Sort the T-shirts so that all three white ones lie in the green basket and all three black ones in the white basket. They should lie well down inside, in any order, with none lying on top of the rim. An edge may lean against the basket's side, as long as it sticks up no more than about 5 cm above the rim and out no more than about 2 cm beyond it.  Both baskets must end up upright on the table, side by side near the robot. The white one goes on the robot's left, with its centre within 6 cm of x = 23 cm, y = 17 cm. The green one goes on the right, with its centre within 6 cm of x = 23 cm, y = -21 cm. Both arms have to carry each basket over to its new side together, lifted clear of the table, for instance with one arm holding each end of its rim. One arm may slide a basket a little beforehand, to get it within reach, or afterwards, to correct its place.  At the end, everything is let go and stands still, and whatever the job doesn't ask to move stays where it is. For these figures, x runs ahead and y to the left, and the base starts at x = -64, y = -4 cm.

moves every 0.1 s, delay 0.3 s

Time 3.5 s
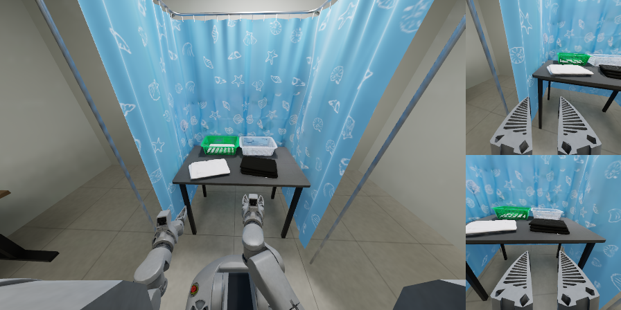C530 R527649383515534593599494486074e540602224 L426651364480534592598498522073e441597203 E500530

R494498495502501499500e509503500 L496499490502499500500
R493495496503501499500 L495497489502498500500
R493496497e505502500 L496498491e499496493
R494496496502501499500 L496498491502499500500
R493495495503501499500 L496495490503499500500
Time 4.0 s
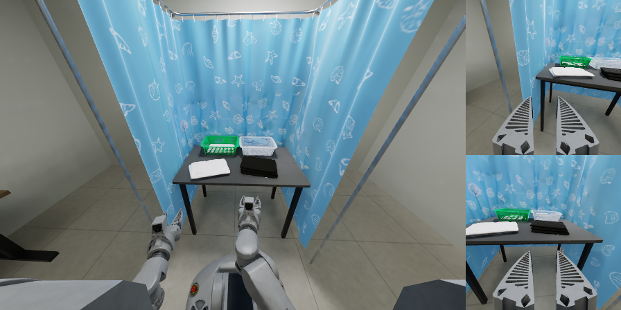C530 R523648379517531594599493484063e541602222 L424650358478531593597498524063e440594198 E500530

R494496497e503501500 L497498492e499496494
R495496497502500500500 L496498492501499500500
R496497497 L496498493
R497498498501500500492e502501501 L497499496501499500491e499498497
R496498497501501499492 L497498495502499500491
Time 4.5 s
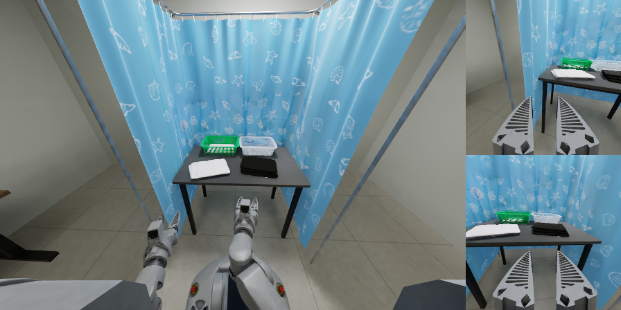C530 R520646377518528594598493483063e542602222 L422649354476528593597497526063e440592195 E500530

R497498498e503501502 L498499496501499500495e499498498
R495497498502500500500 L498499494501499499500
R497497499e503501501 L499499496e499498497
R496498498 L498498495501500500500
R498498499e502501501 L499499496e499498498
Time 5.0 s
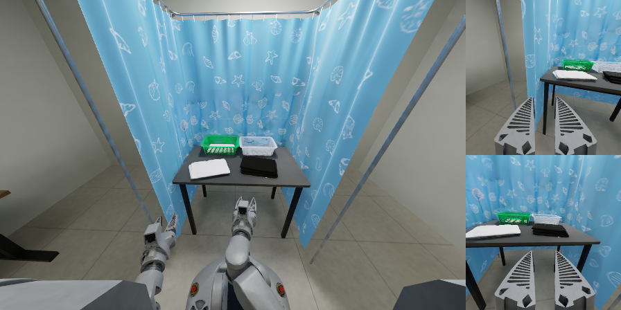C530 R518645376519526595598493482054e543603222 L421648352474526593596497527054e440591194 E500530

R496497498501501499500 L498499495501499500500
R497497499e501501502 L498499497e500499499
R496497499502500500500 L498499496
R497497498 L498498495502500500500
R496498497 L498497494
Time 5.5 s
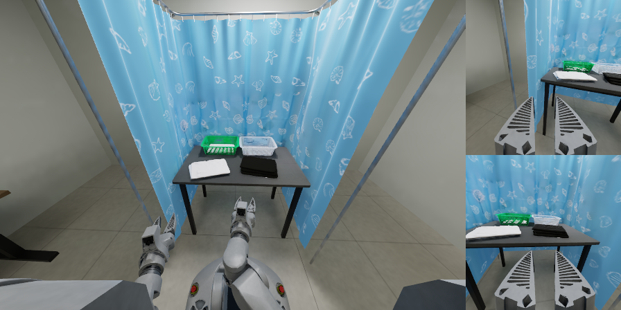C530 R517645375520525595598492481054e544603222 L420647350474525593596496528054e440590193 E500530

R497498498e502501502 L498499496e499498498
R497498498501501500500 L498499496501499500500
R498498499e501501502 L498498498e499499499
R497498499 L498499497
R497498499501500500500 L499499496
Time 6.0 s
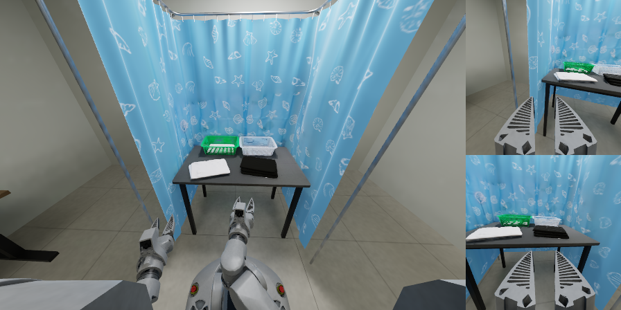C530 R516644374520524595598493481054e544603223 L419647348473523594596496528054e440589191 E500530

R496498498 L498498495501499500500
R496497497502500499500 L498497495
R497497498e503501503 L499499497e499499499
R497498499 L499499497
R497497499 L499498496501499500500
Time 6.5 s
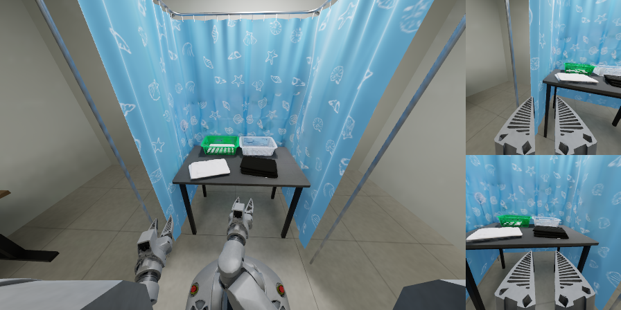C530 R515643373521522595598492480054e544603223 L418646347472522594595496529054e439588191 E500530

R496498498501500500500 L498498495
R496498498 L498499495502499500500
R497498499e502501504 L499499497e499499499
R497496499502501500500 L499499497
R499498500 L499499498
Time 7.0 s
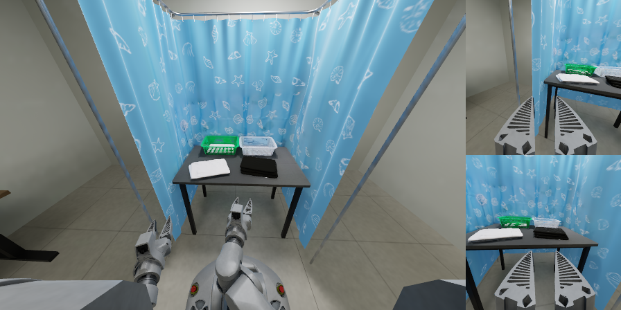C530 R513643372521521595598492480054e544603224 L417645345471521593595496530054e440588190 E500530

R499499500 L499499498
R499498500
R499498500
R499498500
hold
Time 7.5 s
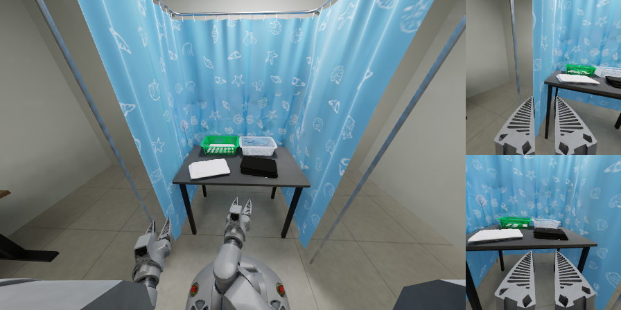C530 R513643371522520596597492479055e545604224 L417646344471520593595496531054e439587190 E500530

hold
B505500500
B510500500
B515500500
B519500500
B521500499
B522501499
B522501499
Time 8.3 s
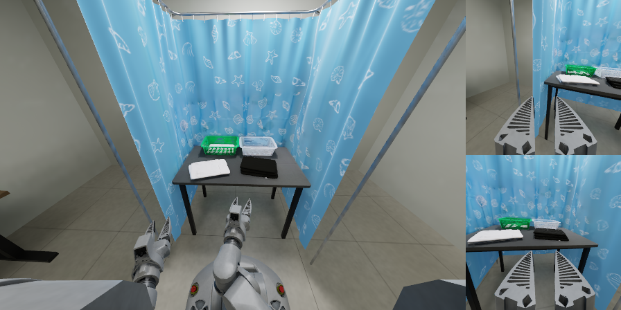C531 R514647372522519596598492479055e546608225 L418650344470520593595495531054e441592189 E500530

B522501499
B522501499
B522501499
B521501500
B521501500
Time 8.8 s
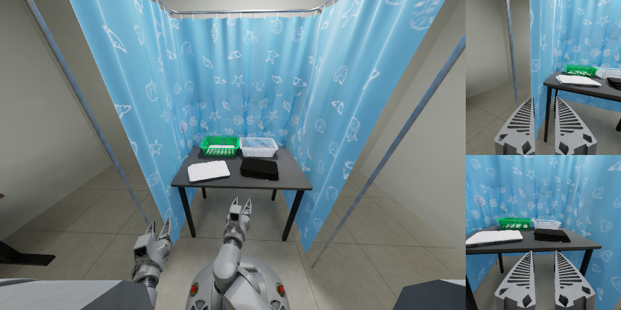C531 R514639376522519596597492479055e546600229 L419642349471520594595495530054e440584194 E500530

B521501499
B521501499
B522501499
B522501499
B522501499
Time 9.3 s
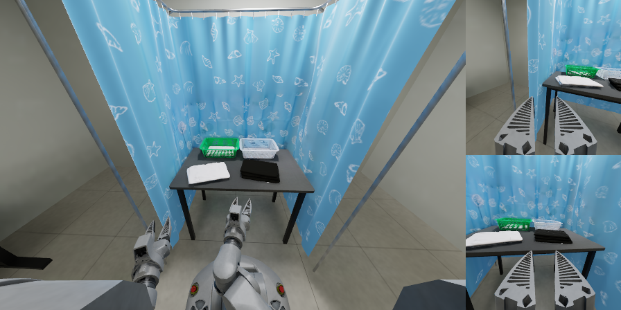C530 R515638374522519596598492479055e547599227 L419640347471520593595495531054e441582192 E500530

B522501499
B522501499
B522501499
B522501499
B522501499
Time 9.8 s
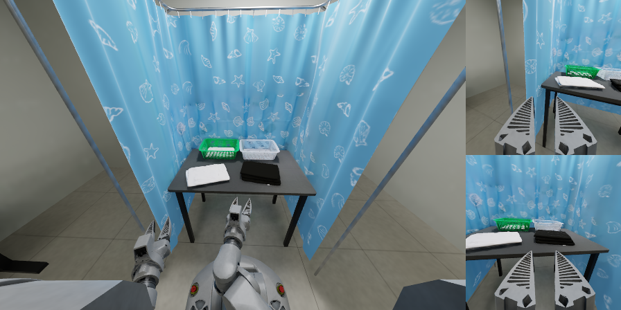C530 R511638375522519596598492479055e544599228 L416641348470520593595495531054e439583193 E500530

B522501499
B522501498
B521501498
B521501499
B521501499
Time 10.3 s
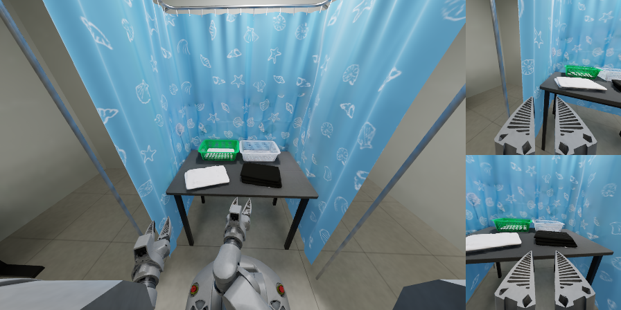C530 R513641375522519596598492479055e545602228 L418643347470520593595495531054e440585193 E500530

B522501499
B522501499
B522501499
B522501499
B522501499
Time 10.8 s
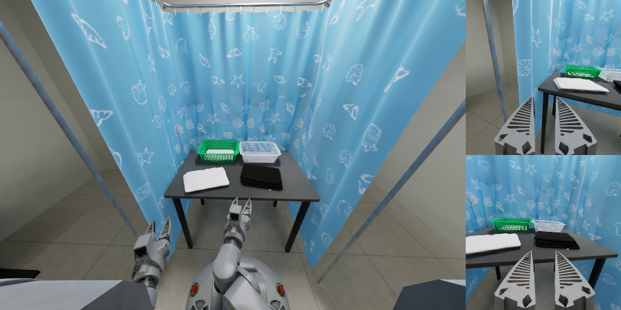C531 R510642371521519596598492480055e543604224 L414645342470520593595495532054e438587188 E500530

B522501498
B522501498
B522501499
B521501499
B521501499
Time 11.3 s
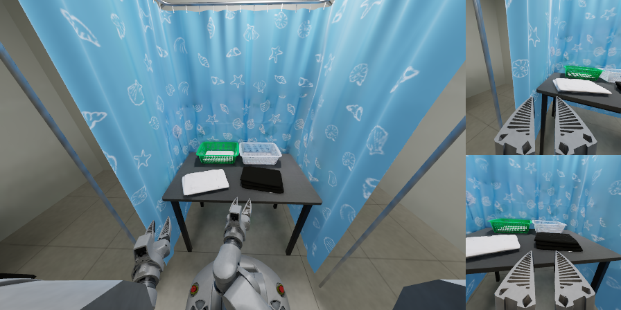C530 R511638371523519596597492479055e543599224 L416641344471520594595495530054e437583189 E500530

B521501499
B522501499
B522501499
B522501498
B522501498
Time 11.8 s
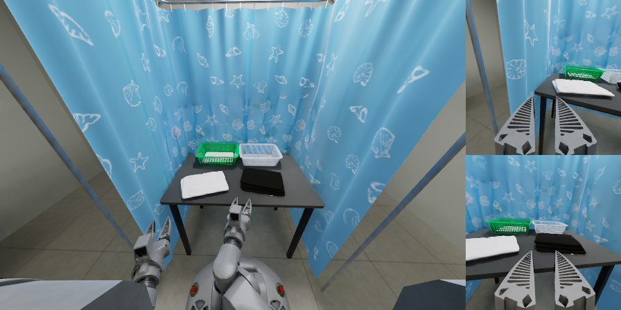C531 R509637375522519596597492479055e541598228 L414639348471520594595495531054e435581193 E500530

B522501499
B522501499
B522501499
B522501499
B521501499
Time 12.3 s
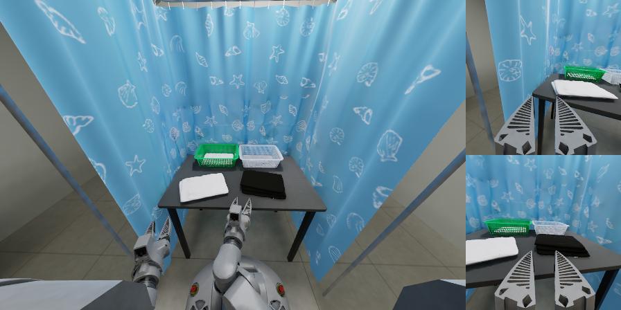C530 R514639374522519596597492479055e546601227 L418642347471520594595495531054e441584192 E500530

B521501499
B521501499
B521501499
B522501498
B522501498
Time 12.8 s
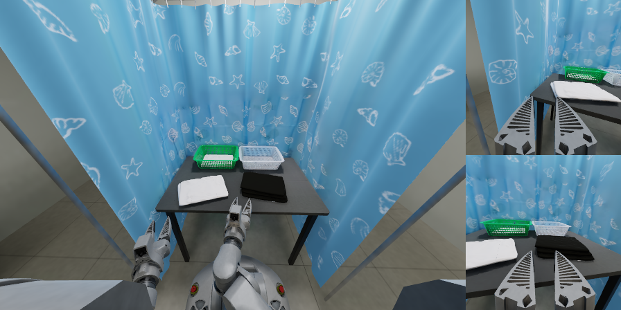C530 R514640374520519596598492481055e548601228 L419642345469520593594495532054e443584191 E500530

B522501499
B522501499
B522501499
B522501499
B522501499
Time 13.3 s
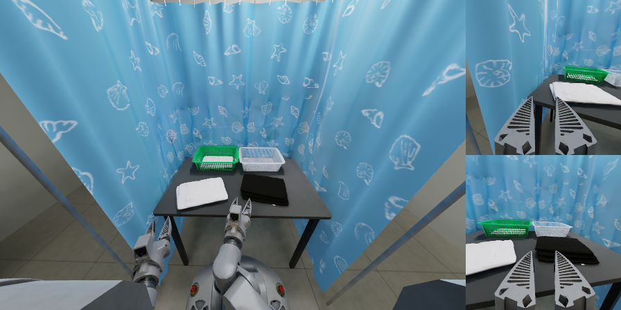C531 R517640376521519596598492480055e550601229 L422643348470520593595495531054e445585193 E500530

B522501499
B522501499
B522501498
B521501498
B521501499
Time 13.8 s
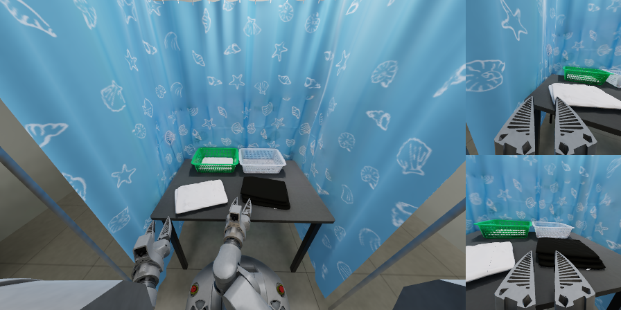C531 R510642375521519596598492480055e544603228 L415645347470520593595495532054e439587192 E500530

B521501499
B521501499
B522501499
B522501499
B522500499
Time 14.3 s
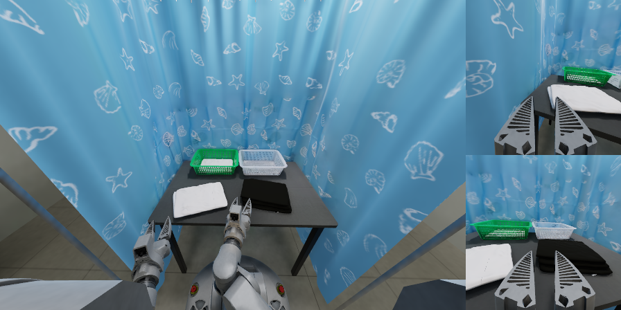C530 R512640375522519596598492479055e544601228 L416643347471520593595495531054e439585193 E500530

B522500499
B522500499
B522500498
B522500499
B522500499
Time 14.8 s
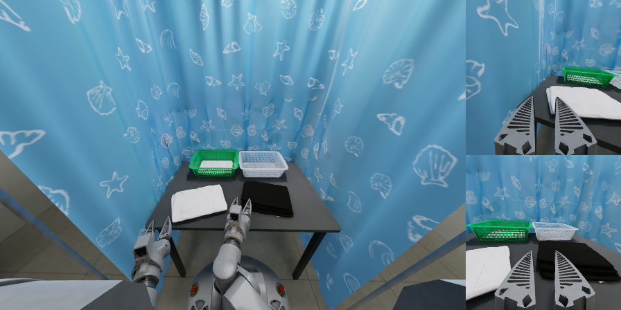C530 R519640374522519596597492479055e551602227 L423643347471520594595495531054e446585192 E500530

B522500499
B522500499
B522500499
B521500499
B521500498
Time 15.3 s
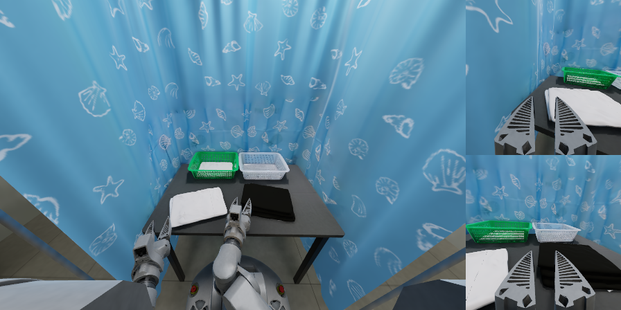C530 R512638374523519595597492478055e543599227 L416641347471520594595495530054e437583193 E500530

B521500498
B522500499
B522500499
B522500499
B522499499
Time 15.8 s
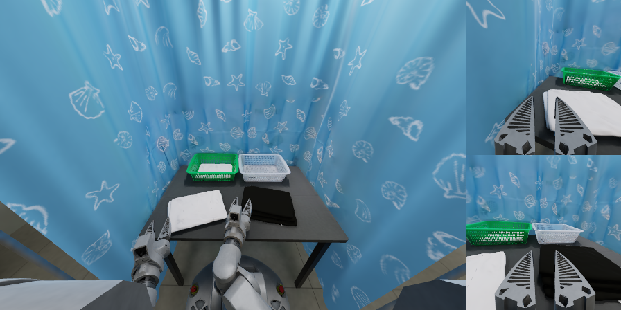C530 R513639373523519595597492478055e544601226 L418642347471520594595495530054e439584192 E500530

B522499499
B522499499
B522499499
B522499498
B522499498
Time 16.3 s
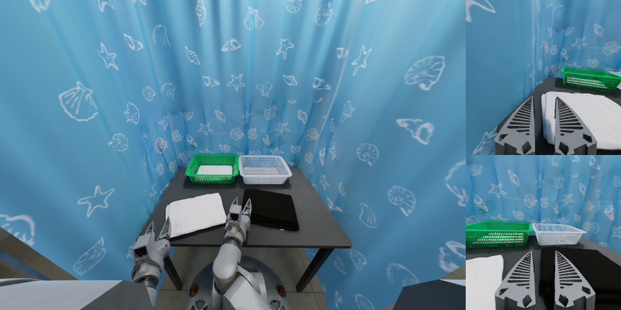C531 R510643374523519595597492478055e541605227 L414646348472520594595495530054e435588193 E500530

B517499499
B512499499
B507498500
hold
hold
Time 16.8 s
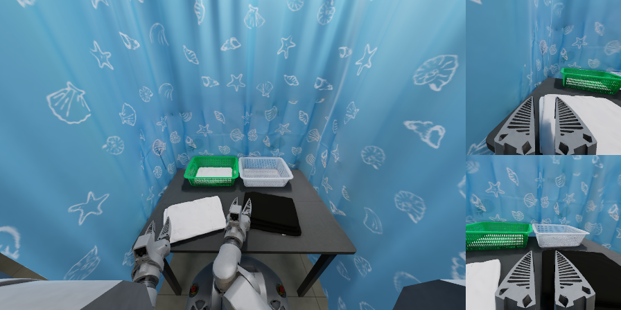C530 R515640374522519596598492479055e547602227 L419643346470520593595495531054e442585191 E500530

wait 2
R501505502499500497500 L500505503501500498500
R502510505498500494500 L499511505501500496500
R503514507498501492500e491499509 L499513508502500495500
R503513507498501492500e490499510 L499512508502500495500
R503510505498501494500 L499508506502500497500
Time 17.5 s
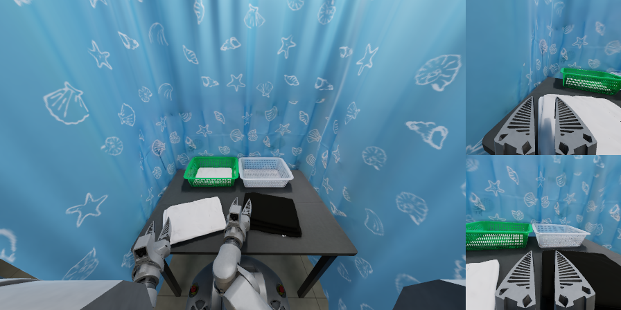C531 R513639370520520596598489482055e548598225 L418642340469520593594492533054e444583187 E500530

R504508505499501495492 L499507506501500498492
R505510505499501494492e492499506 L499508506501501497492
R504510505499501494500e492498506 L499508506501501497496
R502509504498500495500 L499508505502500497500
R503507505498500496500 L500507505502500497500
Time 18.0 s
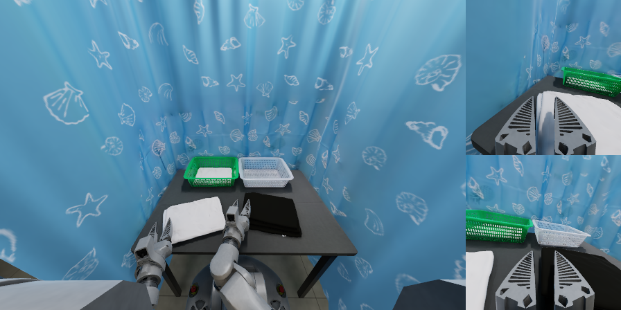C531 R514643373523519595596479481048e545598228 L418647343470520593594486533048e444585190 E500530

R504507504499501496500e493498506 L499506505
R503507504499501496500e493498506 L499505505501500498500
R501507502 L499505503
R502505502 L500505502
R503505501 L500505501
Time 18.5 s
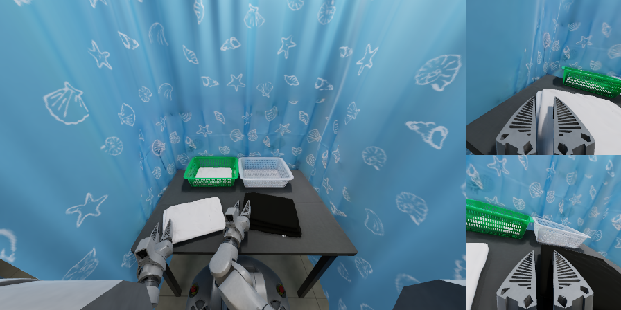C531 R514648374525519595594470481046e542598231 L417651345472519594593481532045e443588194 E500530

R503505500 L500504502
R503504500500500499460 L500503501500500500460
R503504500500500499460 L500502501499500500460
R502503500500500500473e496498499 L501502500499500499472
R502502500499501500491e496498498 L502502500500500499491
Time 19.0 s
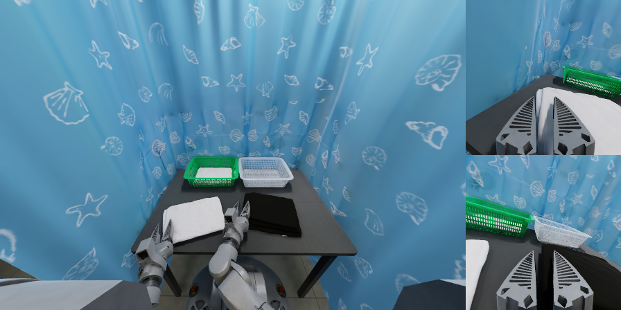C531 R515649375526519595593470481028e541597233 L417653345472519594593481532028e443589195 E500530

R501502498499501500491 L501503500500500500491
R501503498499500500492 L501501500500500500491
R501502499
R501502499
Re502501501 Le501500500
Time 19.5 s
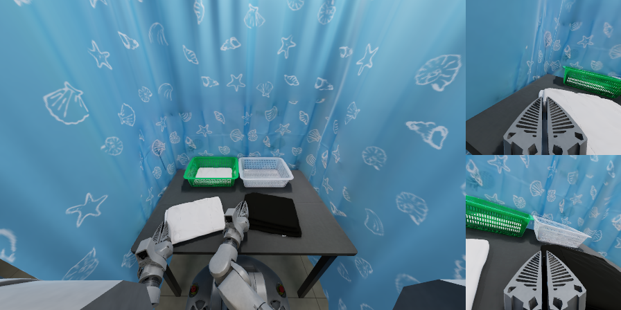C531 R515650375526518595593469480010e540597233 L417653345471519594593480532009e443589195 E500530

R501496500 L501495500
R501489500 L501489500
R500487500 L500488499
R498492499 L500494499
R498497499
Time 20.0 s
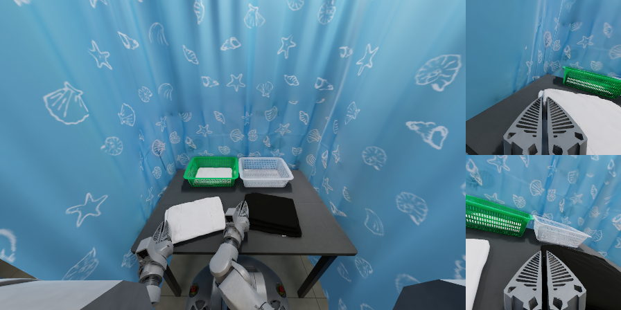C531 R515649375526519595593469481010e541597232 L417651346472519594593480532009e443589195 E500530

R498498500
R498497500
R498497500
R498497500
R499498500
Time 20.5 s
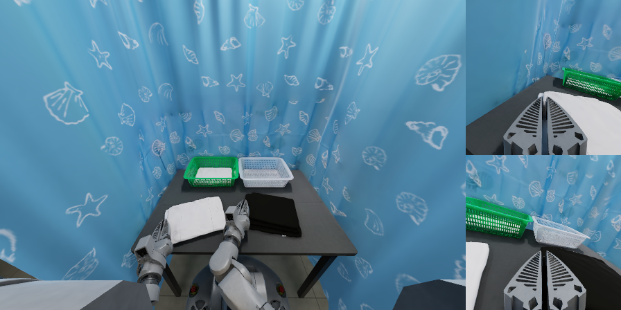C531 R516647375526520594593470481010e541597231 L417649346472519594593480532009e443588194 E500530

hold
R503494500501500502492 L499493500499500501491
R507490499501500504492 L499488501499500503491
R511489499501500505492 L499485501499500503491
R514491499501501506492 L498485501499500503491
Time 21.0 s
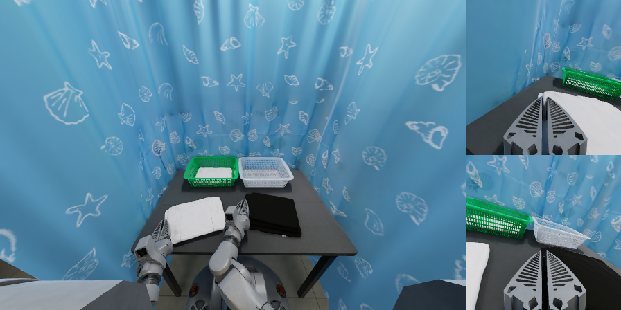C531 R515646375526519595593470481010e542597231 L417649345472519594593481532009e443588193 E500530

R514492498501501506492 L498485501499500503491
R512491498501500506492 L498485501499500503491
R512490499501500505492e503498488 L498485501499500503491
R513490499501501505492e502498489 L500485502499500503491
R512490498501501505492 L501485502499500503491
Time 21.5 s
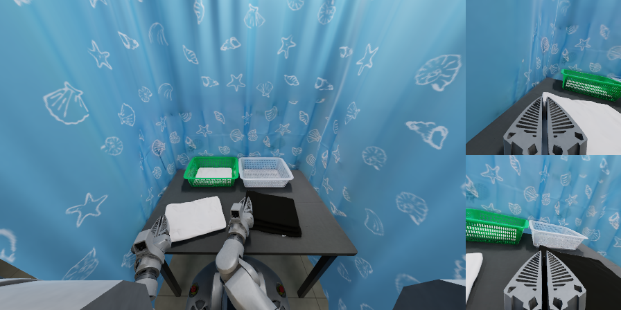C531 R519640375524519595596479481010e545598226 L417642346471519594594486532009e443586191 E500530

R512490499501500505492 L501485502499500503491
R513491499501500504492 L501485502499500503491
R513491498501501504492e496495487 L502485502
R513491498500501505492e495495487 L502485502500500502491
R511490498500500505492 L501486502500500503491
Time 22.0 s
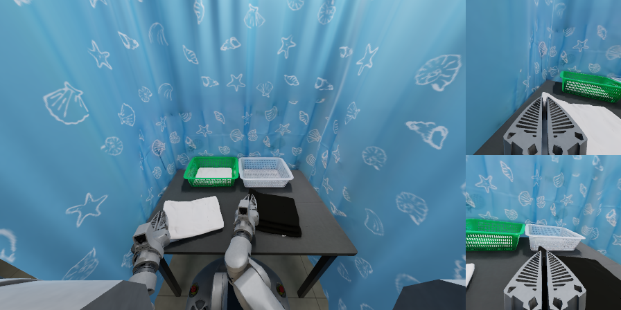C531 R524634374522519596597487480010e548597221 L417635347470520593594492532009e442584189 E500530

R512491498500500504492 L503486502
R513491498 L505486503499500502491
R512491498501500502492 L506486503
R512491499501500503492e500497491 L505486503500501501491
R513490499501500503492e499496491 L505486503500501501491
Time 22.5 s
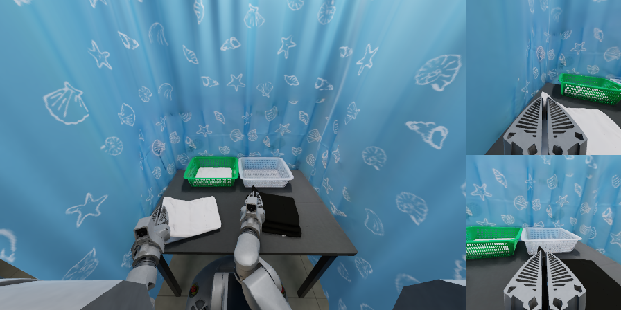C531 R529629374521520596598493480010e548596216 L418628348469519593595496532009e442583188 E500530

R512488498501500503492 L506486503500500502491
R512490498 L506487503
R512491498500500502492 L506488503
R513491499 L507488504500501500491
R513491498 L508488504
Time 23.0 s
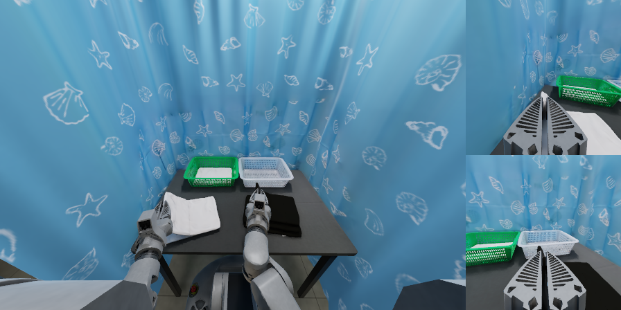C531 R534624373519519596598498481010e550595212 L422621350469519593595499531009e442583187 E500530

R512491498 L509488504
R512491498 L509488504
R513491499500499501492 L509487504501500501491
R512491499 L508487504
R512490498 L508487505
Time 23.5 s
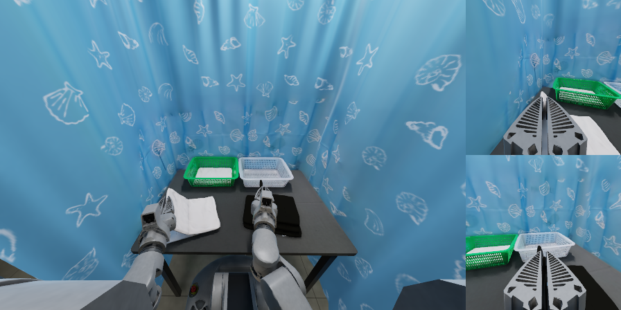C531 R540618373519519596598499481010e552594209 L426615352470520593595499530009e443583188 E500530

R512490498 L509487505501501500491
R512490498 L509487505
R512490498 L509487505
R512490498501499501492 L509487505
R512491498 L509486505
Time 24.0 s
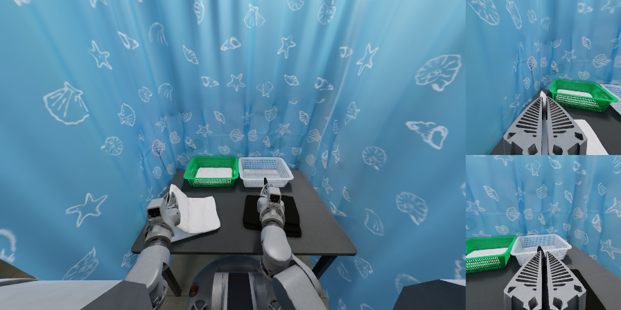C531 R545613372518519597598500482010e555594207 L431610354471519594596500529009e444584189 E500530

R512490498 L508487505501501500491
R512489499 L508487505
R512490498 L510487505
R511489498 L509486505
R511490498 L508486505
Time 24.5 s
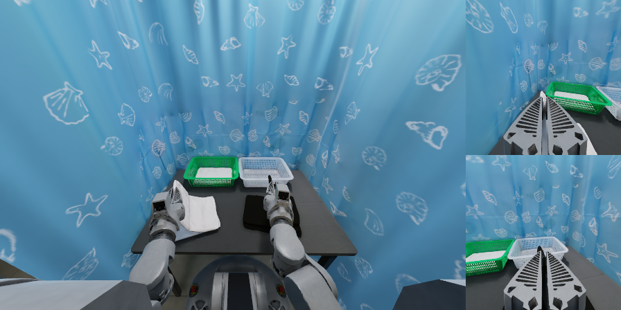C531 R550608371517518597599500483010e557593205 L435606355472519594596500529009e445585190 E500530

R512490499500499500492 L509486506501501500491
R512490498 L509486506
R511489498 L509487505
R511490498 L508487505
R511490498 L508487505
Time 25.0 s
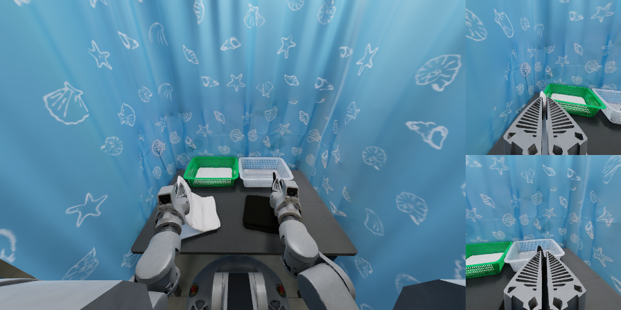C531 R555603370516518597599500484010e559593204 L440600357473518595596500527009e446587193 E500530

R511489498500499500492 L509486505501501500491
R511489499 L509486505
R511489499 L509486505
R511489498 L509486505
R511489498501499500492 L508486505
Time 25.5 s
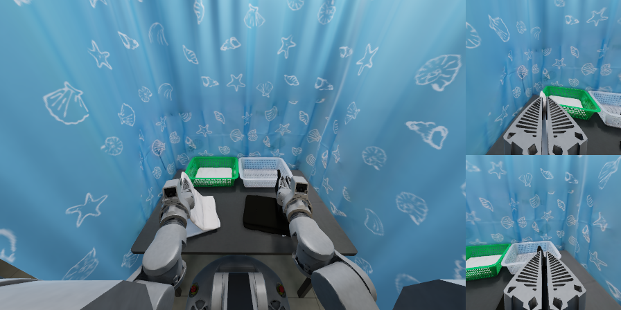C531 R560598370515518597599500485010e562593203 L445595359474518595596500526009e448590196 E500530

R511490498 L508486506502500500491
R511489498 L508486506
R511488498 L508486505501501500491
R511489498 L508486505
R511489499 L509485505
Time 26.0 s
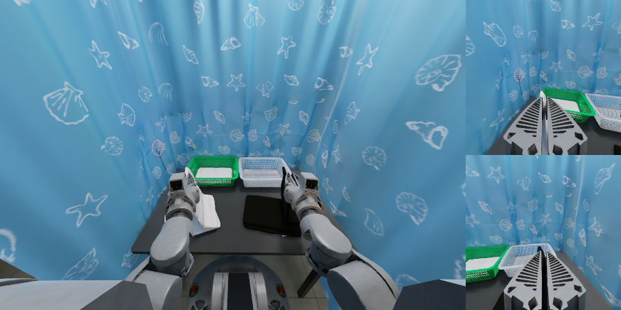C531 R566592369514517597599500486010e564592203 L451589362475517595597500526009e450593201 E500530

R510489499501499500492 L509486505
R510488499 L508486505501501500491
R509487498 L506485504
R508486498500499501492 L505483504502502500491
R508486499501498501492 L505482504
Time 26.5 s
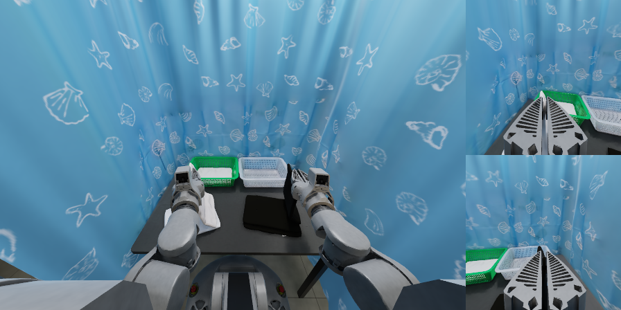C531 R571588368514517598599500486010e565593203 L455585363476517595597500524009e451595205 E500530

R508485500 L505483503502502500491
R507485499501499500492 L505483503
R507485499501498500492 L505483503502502500491
R507484500 L505483504
R505484500502498500492 L503482503502502500491e505503508
